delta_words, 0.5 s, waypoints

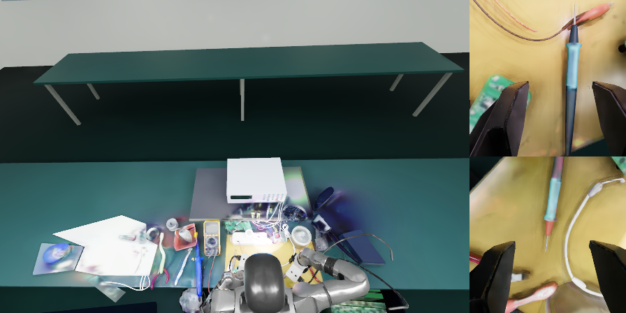R 258 1075 212, -11 99 -5, -74 -5 67, 50. L 39 1114 214, 32 83 46, 93 -17 -34, 45. Camera 1180, -2 76 64, 100 3 0

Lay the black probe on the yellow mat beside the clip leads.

R right 0 tipaway 0 open 1 L left 5 up 21 away 1 tipright 1 open 5
